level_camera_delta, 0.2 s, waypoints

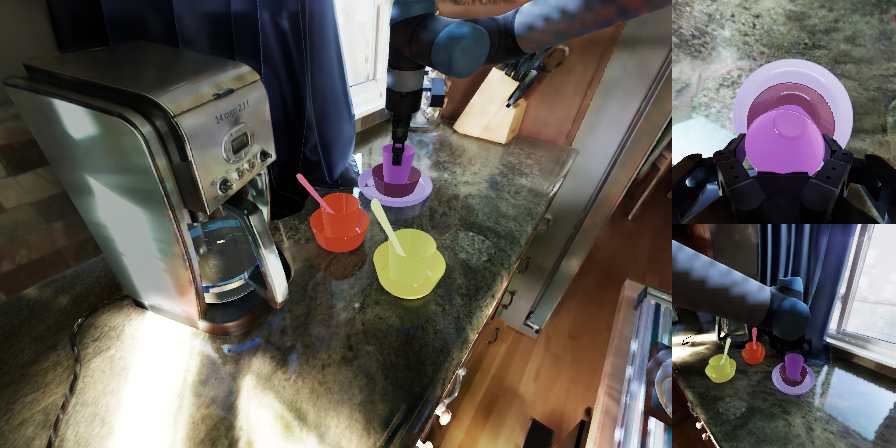R 144 324 716, 3 99 11, -20 12 -97, 73. Camera 429, -1 60 80, 100 1 0

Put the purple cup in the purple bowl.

R500518500500501499460
